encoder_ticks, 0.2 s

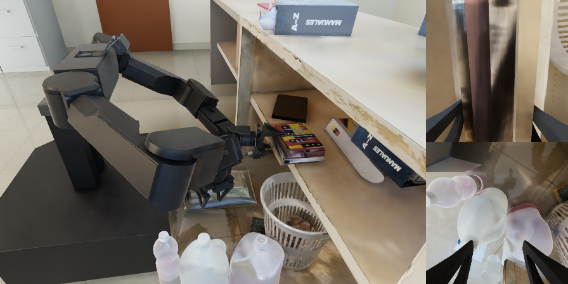R joints -87 53 111 -101 -51 65 52, 328 -287 -33, -12 -7 -99, 88 46 -14, 60. L joints 58 -4 -85 68 -29 9 -51, 605 -97 33, 97 -24 -4, -4 1 -100, 63. Camera 252 -850 573, 12 82 -56, 99 -14 0
1054,2657,3311,902,1466,2793,2640,60,2706,1998,1077,2817,1719,2145,1466,63

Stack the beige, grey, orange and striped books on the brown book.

1054,2657,3311,902,1466,2793,2640,61,2705,1998,1080,2814,1720,2150,1471,22
